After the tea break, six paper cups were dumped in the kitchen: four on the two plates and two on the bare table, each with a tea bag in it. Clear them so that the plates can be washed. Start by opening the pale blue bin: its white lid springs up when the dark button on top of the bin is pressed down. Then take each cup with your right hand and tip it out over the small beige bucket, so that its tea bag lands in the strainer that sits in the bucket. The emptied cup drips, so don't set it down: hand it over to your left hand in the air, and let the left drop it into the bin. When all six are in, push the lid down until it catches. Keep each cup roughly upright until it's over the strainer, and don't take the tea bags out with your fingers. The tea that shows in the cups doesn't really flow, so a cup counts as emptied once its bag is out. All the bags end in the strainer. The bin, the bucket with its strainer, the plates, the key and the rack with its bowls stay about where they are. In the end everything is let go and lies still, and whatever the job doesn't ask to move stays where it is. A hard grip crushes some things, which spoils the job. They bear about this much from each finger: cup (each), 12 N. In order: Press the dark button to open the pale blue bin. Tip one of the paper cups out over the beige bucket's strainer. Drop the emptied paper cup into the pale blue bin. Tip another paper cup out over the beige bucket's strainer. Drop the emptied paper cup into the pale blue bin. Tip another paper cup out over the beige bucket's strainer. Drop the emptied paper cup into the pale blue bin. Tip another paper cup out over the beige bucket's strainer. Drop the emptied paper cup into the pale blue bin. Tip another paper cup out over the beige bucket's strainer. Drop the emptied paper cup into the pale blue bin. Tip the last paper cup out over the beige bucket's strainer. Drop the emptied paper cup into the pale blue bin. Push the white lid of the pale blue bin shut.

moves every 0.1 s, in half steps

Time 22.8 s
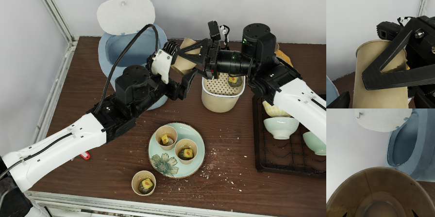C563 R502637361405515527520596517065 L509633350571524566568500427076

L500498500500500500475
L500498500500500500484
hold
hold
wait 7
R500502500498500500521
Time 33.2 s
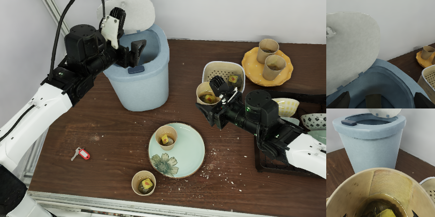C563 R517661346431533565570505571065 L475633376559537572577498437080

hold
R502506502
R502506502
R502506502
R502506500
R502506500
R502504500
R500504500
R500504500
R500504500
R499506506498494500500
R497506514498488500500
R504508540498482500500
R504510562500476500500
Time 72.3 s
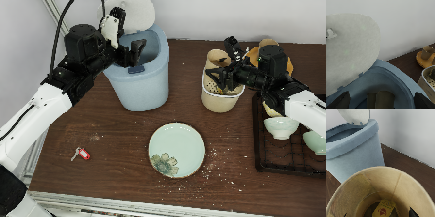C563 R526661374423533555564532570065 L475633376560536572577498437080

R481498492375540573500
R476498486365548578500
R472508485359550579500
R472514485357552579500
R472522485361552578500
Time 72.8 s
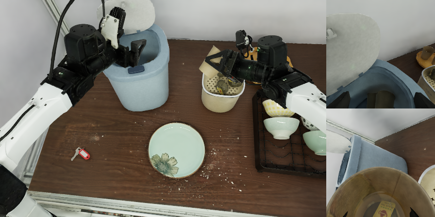C563 R527662375423537551547588508065 L475633376560536572577498437080

R474530487363552576500
R475532489374550569500
R473528493386548564500
R471526489407542554500
R469524487424536546500
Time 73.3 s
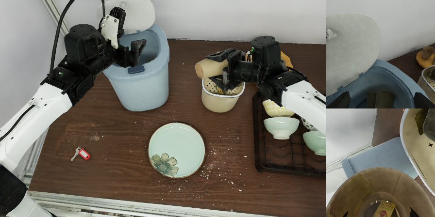C563 R525669372423540549505582442065 L475633376560536572577498437080

R473522489443528534500
R477524488456522527500
R483526494471514515500
R487526493481510508500
R487528493486506503500
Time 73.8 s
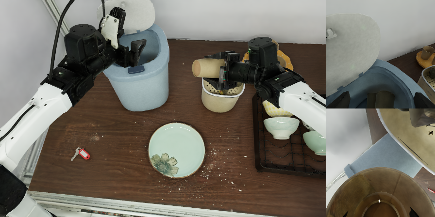C563 R522669371422539549489569428065 L475633376560536572577498437080

R489528493488504501500
R487528493490502501500
R489528493492502501500
R489526493494502499500
R493520495
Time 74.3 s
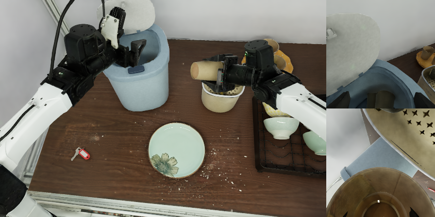C563 R521672369423541549488566426065 L475633376560536572577498437080

R498508498
hold
R504498502
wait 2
R496480496514490497500 L503492492504500500500
R491462493529480493500 L507484485506500497500
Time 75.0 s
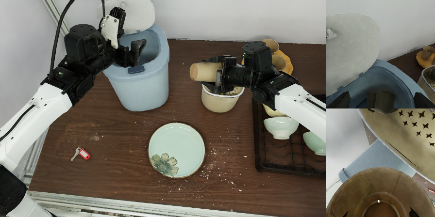C563 R521673369423541549488566426065 L475633376560536572577498437080

R476422484557464486500 L520474464510500495500
R466384479581450482500 L532458442513502493500
R449338469609440481500 L551448410517504488500
R433298459631434483500 L563432387523508486500
R428308447631438487500 L566430377524508483500
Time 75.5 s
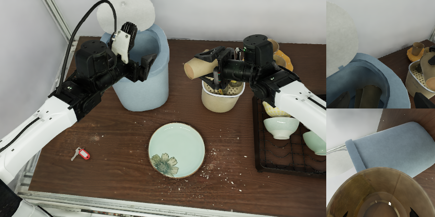C563 R514660370415531543513591460065 L484635363564535568573499432080

R431322437626444489500 L564436379522506484500
R450356441600458496500 L566454395518504484500
R465384449578468498500 L567470405515504486500
R482404464555480502500 L562476435511502487500
R493416473541486504500 L554476460509500489500
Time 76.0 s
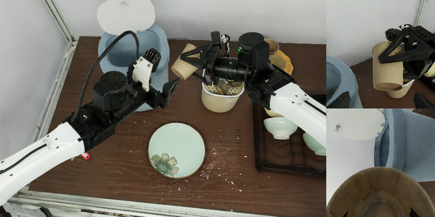C563 R504648365409520535522597502065 L498634344571529564567501426080

R498422478531490505500 L546470501509498489500
R500426478525492506500 L548482533507496491500
R500428478521492506500 L549486547505494493500
R500430478519492506500 L543480546505494493500
R500432480517494506500 L527466531507494491500
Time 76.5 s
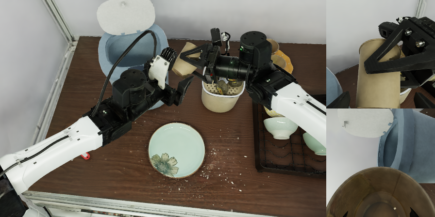C563 R504644364408518534522597509065 L507638348572528564566501425080

R499446486515496505500 L518456522507496489500
R499466494508498503500 L509454513507496489500
R498494500 L507458509507496491500
R498514504 L504462504505496491500
R499518506 L504464504505496493500
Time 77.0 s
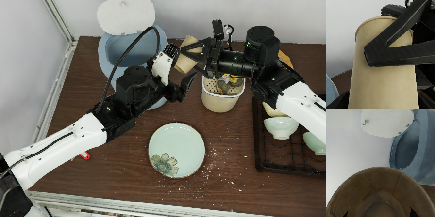C563 R504635362406512533519597518065 L509637350572527564566501425080

R499518506 L504464504505496493500
R499518506 L502464504505496493500
R499518506 L502470504505496493500
R499516506 L498484502
R498516504 L500494500
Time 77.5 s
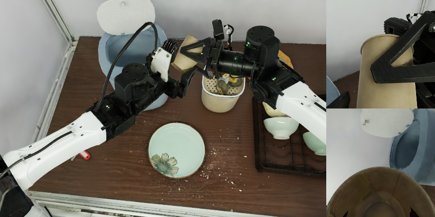C563 R504634362406512533519597518065 L509633351571524566568501427080

R500516504
R498516504
R498516504 L502500498
R498516504 L504500496
R500514502 L504502496
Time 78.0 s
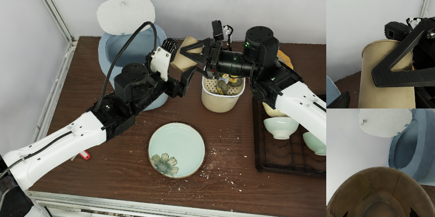C563 R503635362406513533519597517065 L509632351571523567569501427080

R500508502 L504502496
hold
hold
hold
hold
L498502500498502500476
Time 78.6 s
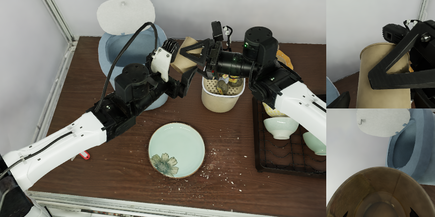C563 R503636362406513533520597517065 L509632351571523567568501427076

L500502500498502500476
L498502500498500500485
L496502502
L496502502
hold
R500500500500500500528
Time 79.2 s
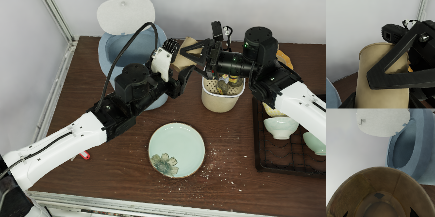C563 R503636362406513533520597517069 L510632350572523566568500426059

R500500500500500500528
R500500500500500500519
hold
hold
hold
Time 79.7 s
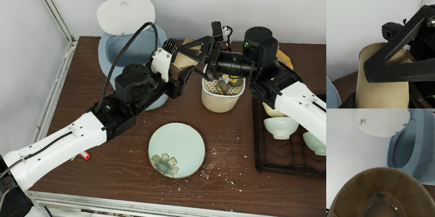C563 R503636362406513533520597516092 L509633350572523566568500427059

L491498509
L482498520502496500500
R506500499 L459500536500494502500
R510498499500496500500 L439502552498492504500
R537500510502498498500 L410504567493498509500
R561500522504498496500 L394504569489506513500
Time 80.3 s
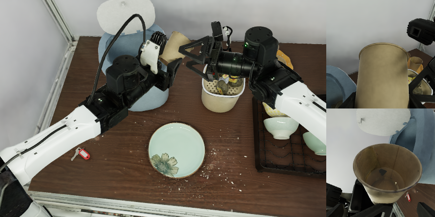C563 R504637362406514532519597516092 L499635360566527570573499431059

R606512550511512485500 L382496562487514513500
R638520568520524476500 L377486553489522511500
R654540573530536455500 L387480536493524509500
R660556566536544436500 L398476524497522506500
R662572548536544418500 L431474509500520504500
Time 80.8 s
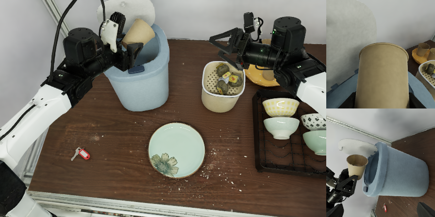C563 R530645377417527549541589519092 L473636376564537567573497432059

R668578533534544404500 L456472498502516502500
R675578516529538394500 L485472489504516500522
R682580506525532389500 L500474484506514499522
R679580504519526393500 L504476483506512499515
R673582504518522402500 L503478486506510501500
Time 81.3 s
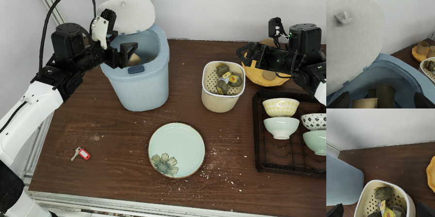C563 R560661382454556568585551516092 L469636376567538564571496429080

R662586512518520416500 L501478488506508501500
R652588517519518426500 L501478488506508501500
R634584516520516440500 L501476490506506499500
R622580516521514450500 L499476490506504499500
R595570508514512462500 L497480492
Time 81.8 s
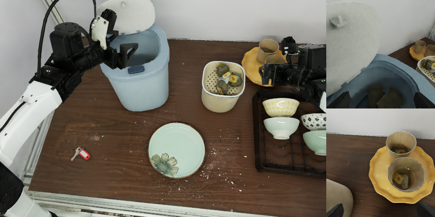C563 R584682381483567573598516508092 L469634375569537562568497427080

R575560504509508471500 L498484496
R549532507508506481500 L498494500
R533514507509504487500
R523502506507502491500 L500508502
R519500504505502491500 L500508502
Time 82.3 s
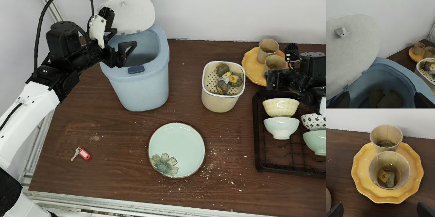C563 R590687382490566575599508507092 L469632374569536563568498426080

R518502502503502494500 L500508502
R518504500503504494500 L500508502
R516504500501502494500 L500508502
R512504499 L500508502
R504498500 L500508502
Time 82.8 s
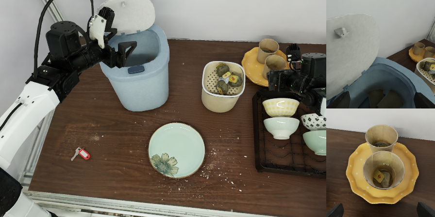C563 R592688382492565575600505506092 L469632374569536563568498426080

R500498500 L500508502
L500508502
L500508502
L500508502
R499504508 L500508502
R500506516502500502500 L500508502
R502520538 L500508502
R502528556 L500506502
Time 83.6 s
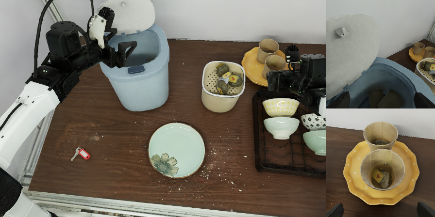C563 R592691383493566574600504506092 L469632374569536563568498426080

R502534576 L500506502
R501528586506500501500 L500506502
R496518579508498501500 L500506502
R495510569508498501500 L500508502
R495498549508498501500 L500506502
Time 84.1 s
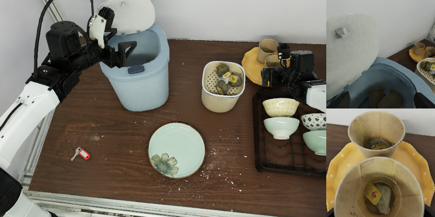C563 R593702394493568573600504505092 L469632374569536563568499427080

R496490539508498503500 L500506502
R497482526508500503500 L500506502
R496478522506500503500 L500506500
R498478520506500503500 L502506500
R498478520506500503500 L500506500
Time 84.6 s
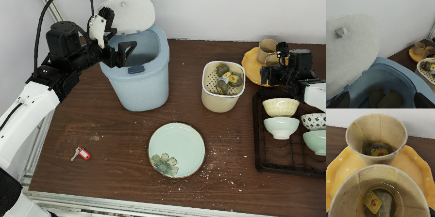C563 R592702396493567574600504505092 L469632374569536563568499427080

R498482516 L500506502
R498482516 L500504500
R497484514 L500504502
R499490508 L500502500
hold
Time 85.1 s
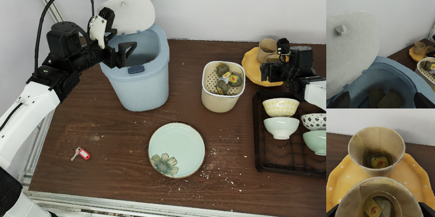C563 R592699399493565576600504505092 L469633374569536563568498427080

R498504498
R498504498
R498504498
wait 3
R498500498500500500479
R500502498500500500479
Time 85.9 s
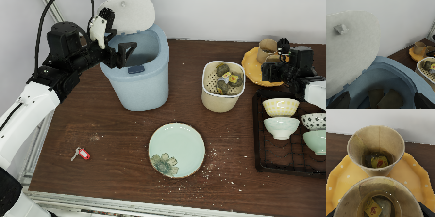C563 R592700399493565576600505505079 L469633374569536563568498427080

R500500498500500500485
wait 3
R500496496
R499490494
R499468490498500498500
R498448484
R492408477
R483370472500498500500
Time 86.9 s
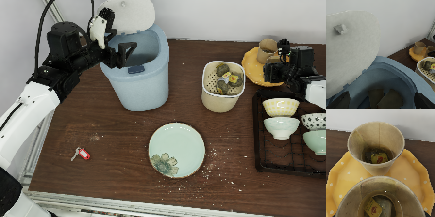C563 R593699397493568573600505505073 L469633374569536563568498427080

R463330474506496501500
R445304477514494501500
R421310474516490500500
R406330465514490501500
R416366464510492499500
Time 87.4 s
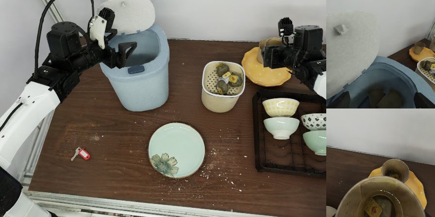C563 R581670394487562578599506511073 L469633374569536563568498427080

R430388467508494499500
R459412474508498497500
R476428480508500497500
R492438485508502497500
R497442486508502499500
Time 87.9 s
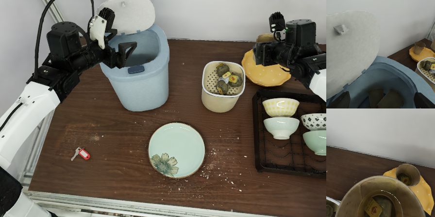C563 R573664392485562577599506515073 L469633374569536563568498427080

R497442488510502499500
R497442490510502499500
R497442490510502499500
R497442490510502499500
R497444492510502499500
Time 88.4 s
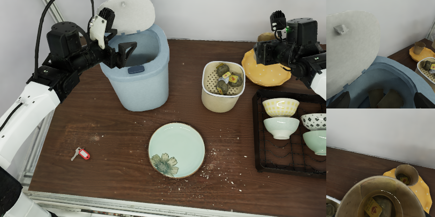C563 R573660391486561578599505514073 L469633374569536563568498427080

R497458494508502499500
R498482498
R500506500
R500520502
R500520502
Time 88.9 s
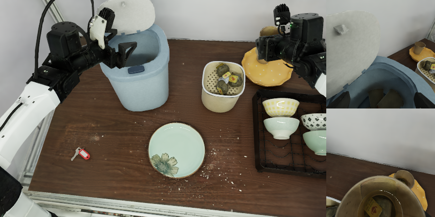C563 R573654391486557581599505513073 L469633374569536563568498427080

R500518502
R500516502
R498516502
R498516502
R500516502
R500516502
R498514502
R488514499498498500500
R478510496500496500500
R448506487502490500500
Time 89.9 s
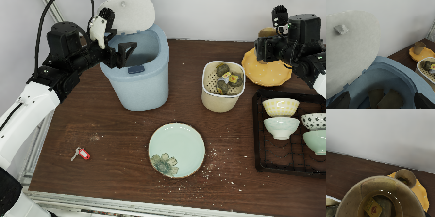C563 R571655390486558580599505514073 L469633375569536563568498427080

R426506479502486502500
R400510470502482502500
R386510465504478502500
R380504464506478503500
R378498464506480503500
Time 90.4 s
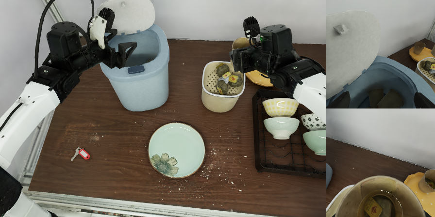C563 R549658384474559577596505529073 L469633375569536563568498427080

R383490476508490521500
R388486487510498537500
R406484508507514572500
R422482522506526598500
R447484528497532625500
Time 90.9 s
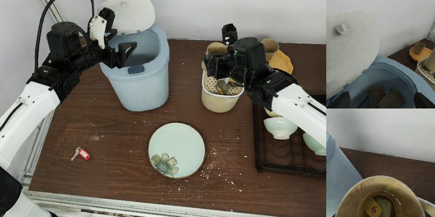C563 R530658381461547579591532526073 L469633375569536563568498427080

R456480527495532643500
R471472515490526658500
R476460504489520666500
R485454491487510664500
R492450483486504660500
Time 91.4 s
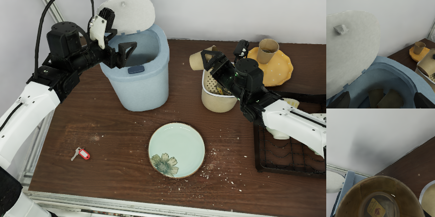C563 R528664383450518585538592503073 L469633375569536563568498427080

R496454478485498646500
R498460476484494634500
R496468480485492610500
R492476485487492590500
R489482487491492565500
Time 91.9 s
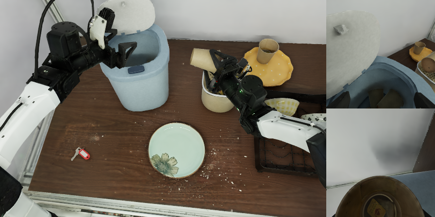C563 R526665381449493586472595491073 L469633375569536563568498427080

R489488487493492547500
R493492491497494530500
R499494492500498518500
R501496494503498510500
R501496494
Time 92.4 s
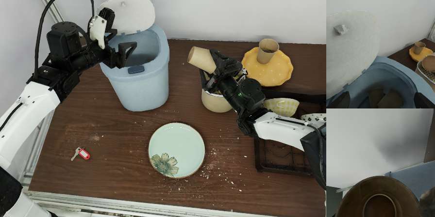C563 R525665380449488585457589487073 L469633375569536563568498427080

R501498494
R501500494
R501502494
R500502496
hold
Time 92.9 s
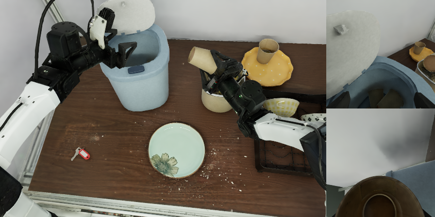C563 R525664379449486585456589488073 L469633375569536563568498427080

hold
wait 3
R496488502496500498500 L502494498
R497474506494500497500 L502488496502498498500
R489444509493496491500 L516478480506496495500
R483406512495492486500 L529470465510494495500
